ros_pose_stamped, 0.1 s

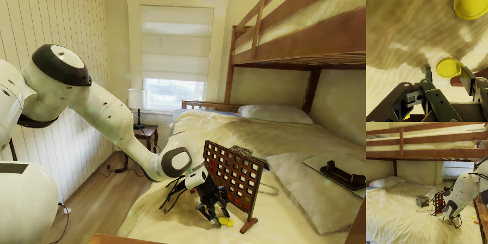R 548 -172 123, 0 -59 -80, 91 -34 25, 44. Camera 30 -280 641, 83 47 -30, 51 -86 5
pose: {position: {x: 0.5482, y: -0.1715, z: 0.1234}, orientation: {x: 0.799, y: 0.513, z: -0.170, w: 0.263}}
gripper: {position: 0.0437}

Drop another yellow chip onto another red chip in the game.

pose: {position: {x: 0.5515, y: -0.1723, z: 0.1214}, orientation: {x: 0.798, y: 0.518, z: -0.163, w: 0.261}}
gripper: {position: 0.0440}
